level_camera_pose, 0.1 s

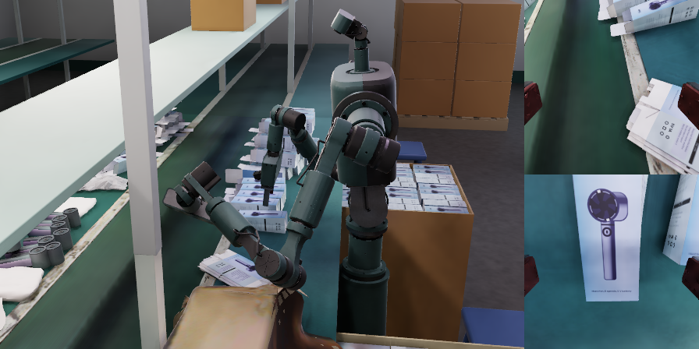R 20 736 1817, -10 99 7, 17 -5 98, 86. L -169 681 1543, 5 55 84, 93 27 -23, 86. Camera 857, 0 34 94, 100 0 0
R505684704490599507517495598086 L458670636505555584593527477086

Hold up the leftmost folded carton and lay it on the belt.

R505684702491599507518494598086 L458667645529550582584528453086
